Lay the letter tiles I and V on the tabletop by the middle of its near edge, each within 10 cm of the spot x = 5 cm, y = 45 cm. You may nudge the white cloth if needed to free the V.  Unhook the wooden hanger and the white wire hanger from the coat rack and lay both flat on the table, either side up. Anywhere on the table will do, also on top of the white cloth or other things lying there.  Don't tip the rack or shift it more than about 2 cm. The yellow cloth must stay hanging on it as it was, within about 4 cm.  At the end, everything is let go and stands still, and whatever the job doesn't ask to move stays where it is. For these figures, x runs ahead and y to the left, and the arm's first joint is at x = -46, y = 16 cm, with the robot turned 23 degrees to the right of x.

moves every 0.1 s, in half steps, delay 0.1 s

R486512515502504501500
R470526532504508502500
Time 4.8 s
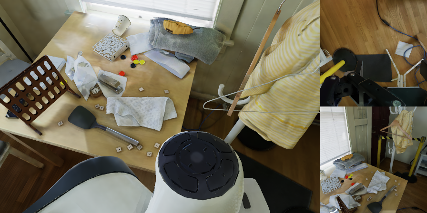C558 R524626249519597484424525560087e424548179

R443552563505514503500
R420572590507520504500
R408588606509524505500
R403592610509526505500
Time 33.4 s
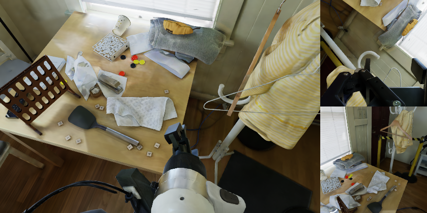C558 R521610296516557581453432557068e456565146

R646376465563496487516
R653374464562498484508
R637388469554498487511
R619406473546498490500
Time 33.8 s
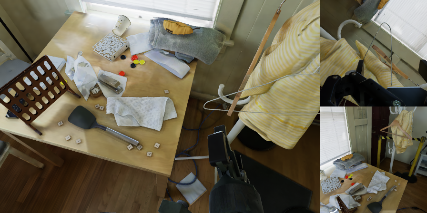C558 R539595290517531594448422535084e468580136

R582434484531500491500
R559456490519502494500
R541472494510506494500
R539482495503508495500
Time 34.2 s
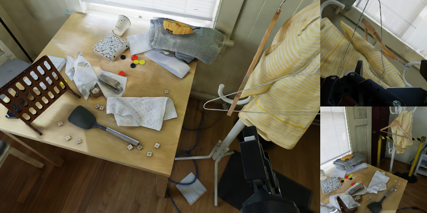C558 R545589289514518597447419523087e477591132

R539486495501508494500
R539488495501508494500
R536490496501508494500
R527496500498506495500
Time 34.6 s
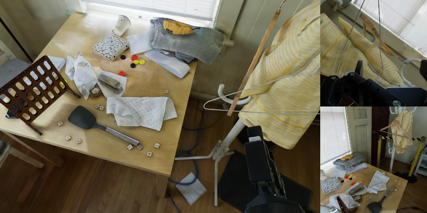C558 R547587288516516597446419523087e477591132

R517502502
R510504503
R505504503
R502504501
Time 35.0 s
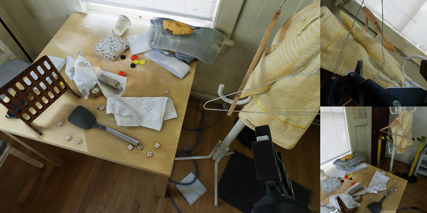C558 R550587288518517597445420524087e478590133

hold
hold
hold
hold
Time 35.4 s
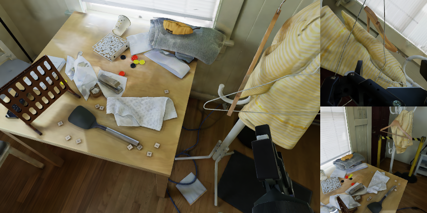C558 R550587288518518597445421525087e478589134

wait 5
R502502514501500503492
R504502531501500503492
R508506563502500501478
R515510593500500500485
R520512614500500500471
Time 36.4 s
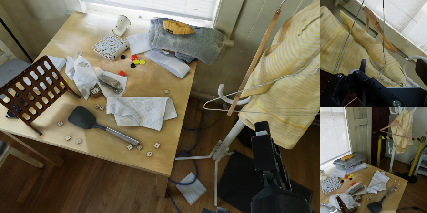C558 R550588295517516597445420523065e484588139

R527512624498500499481
R528510620496502498473
R532510613496502498481
R531508597496504500490
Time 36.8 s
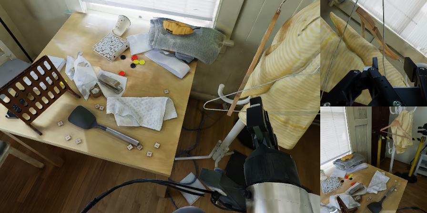C558 R552590311516515597444420522036e494584150

R531508585
R526506567
R524504555
R520502540
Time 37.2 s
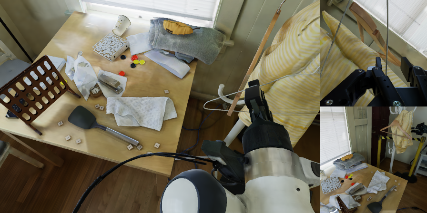C558 R554592322517516597444420523035e501581161

R517502529
R513500518
R510500512
R509498509497502501464
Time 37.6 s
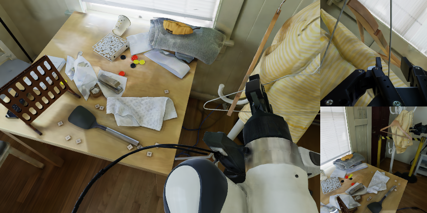C558 R556592324517516597444420523034e502580164

R507498508497502501464
R504498509498502499467
R501500507498502499477
R500500504498500499488
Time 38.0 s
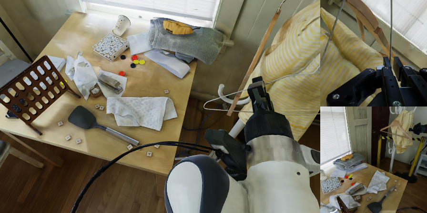C558 R556592325518517597445420524004e502579165

hold
hold
hold
hold
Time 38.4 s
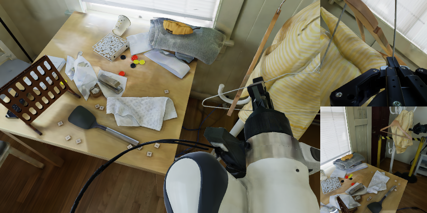C558 R556592325519517597445421525002e501578166

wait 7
R501500494498498499497
R501500489496498498497
R505500478490498497497
R505500469484498496497
R506498462480498494497
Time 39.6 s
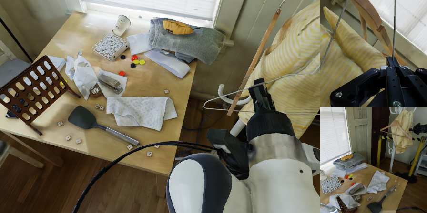C558 R557592324517520596443422526002e500577164

R508498459477498493497
R502488465480500492497
R499478470483502494497
R493464478489504495497
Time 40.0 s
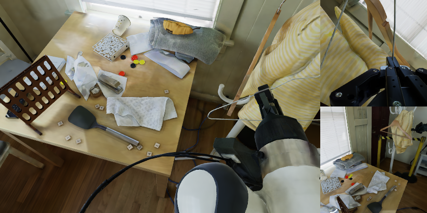C558 R558591318516527595441426531003e495575161

R489458483492504498497
R487452486493504501497
R487448486494504504497
R486448479495506504497
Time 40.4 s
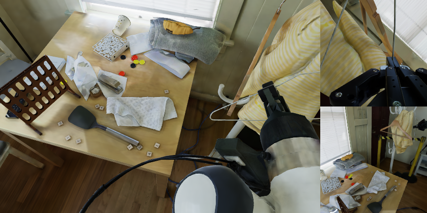C558 R556582316516528595438428532003e490572158

R482450473495506504497
R477460457495506504497
R470468444495506504497
R467480445495506504497
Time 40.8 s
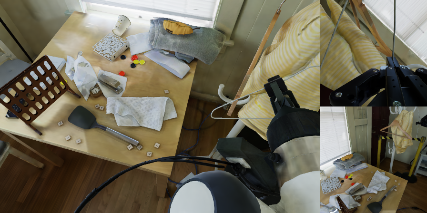C558 R555575311517529594438429533003e486570156

R465488450496504507497
R469498468498502508497
R473504482501500507497
R479506494501500507497
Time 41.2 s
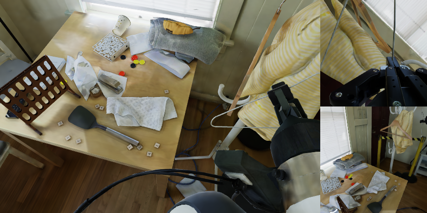C558 R553572306518530594438430535003e481570152

R479508496501500507497
R481506497501502507497
R483506498501502507497
R486504497
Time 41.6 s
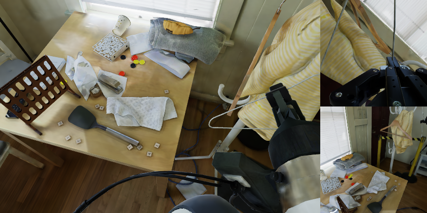C558 R552573306517530594439428534003e480570151

R491502495
R497500496
hold
hold
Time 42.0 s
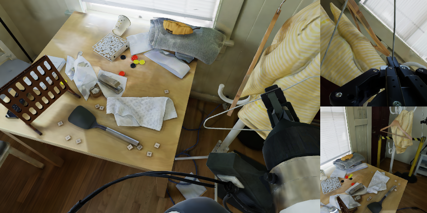C558 R550574305517531594441427535003e479570150

hold
hold
R475498501494500499497
R447498502488498501497
R399502500479496502497
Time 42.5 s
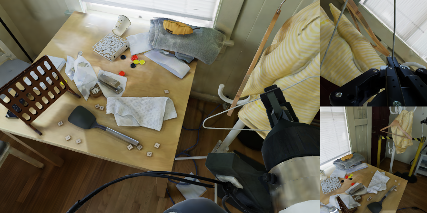C558 R547572305517531594441427535003e476569149

R364508498466496505497
R344514497459496506497
R338518496456498507497
R339522498456498507497
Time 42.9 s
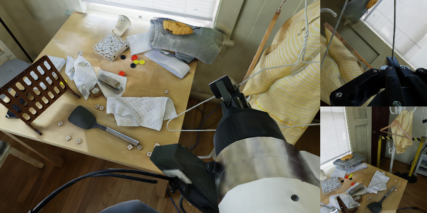C558 R523571305511545589441432542003e465565148

R342522498456498507497
R342518498458498508497
R342512498458498508497
R342508498459496510497
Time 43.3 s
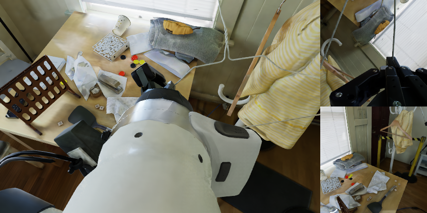C558 R493573305507565576441442556003e453562148

R343502499459496510497
R357506508460494509497
R367512519459490506497
R386530538457486505497
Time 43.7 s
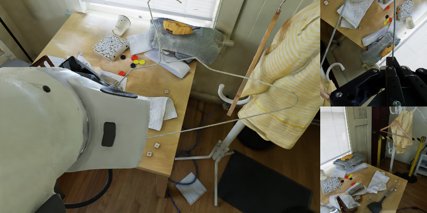C558 R472575304503577564441450563003e449559151

R399544556455480504497
R421564579452474502497
R437580593451468500497
R453594609452462498497
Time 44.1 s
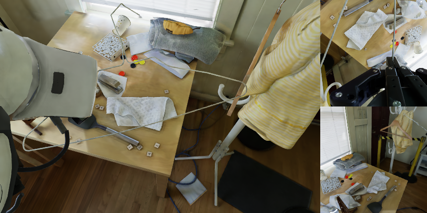C558 R458584311498589546434464566003e449552165

R464602619450458497497
R476608622452454498497
R482610623452454498497
R493612620457452496497
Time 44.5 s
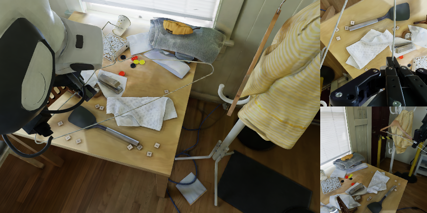C558 R453604327492598521420482557003e448545194

R500614614462452496497
R515618607469452495497
R529620598474452498497
R547624587482452500497
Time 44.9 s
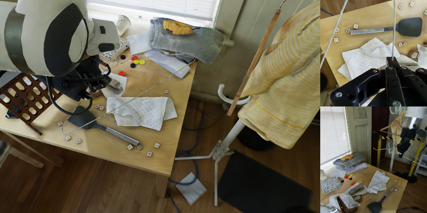C558 R455624341493600504409491541003e447547218

R561628578487452500497
R574632576493452501497
R579634579499452502497
R579638579502452501497
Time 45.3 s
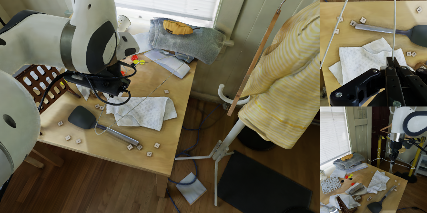C558 R466645349493600498402493520003e447553236

R579640579502452501497
R578642580502452501497
R575642581502452501497
R574644583504452502497
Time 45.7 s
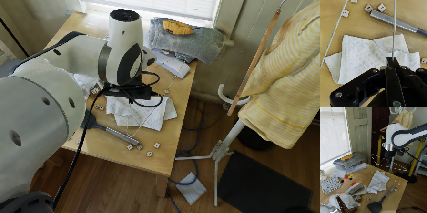C558 R478667357494600495400494499003e451563250

R576646584504452502497
R565640578503458504497
R556636571503462504497
R534624560504472502497
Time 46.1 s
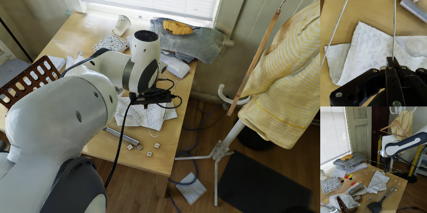C558 R487686363494600494402493482003e455574261

R516616548504480502497
R503592538504488502497
R498570530504490502497
R498544526504492502497
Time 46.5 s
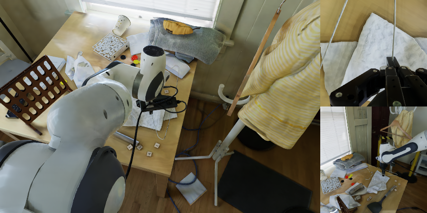C558 R490703367494600493403493477003e458585268

R500528522505494503497
R501514521505494503497
R499506520505494503497
R498502517504494502497
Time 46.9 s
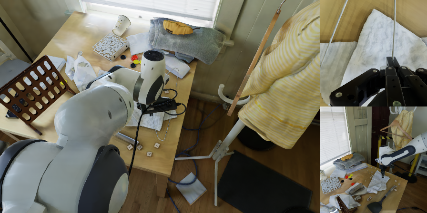C558 R490705367494600493403493477003e459587269

R498502517504494502497
R496504516504494502497
R498504513504494502497
R498504508
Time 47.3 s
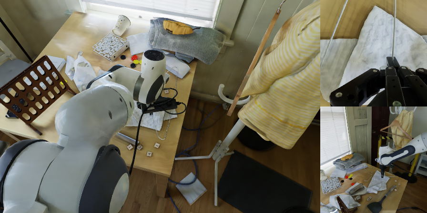C558 R489705369493600495404492475003e459588269

R500504504
R501504503
hold
hold
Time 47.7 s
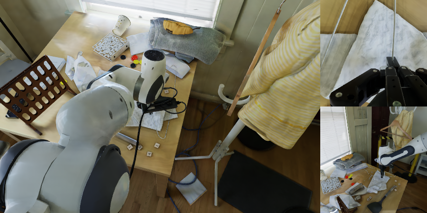C558 R489706370493600495404492474003e459588270

hold
hold
R500496500
hold
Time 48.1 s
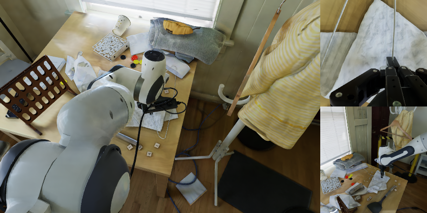C558 R490706370493600495404492474003e459589270

hold
hold
R499498497
R499498497
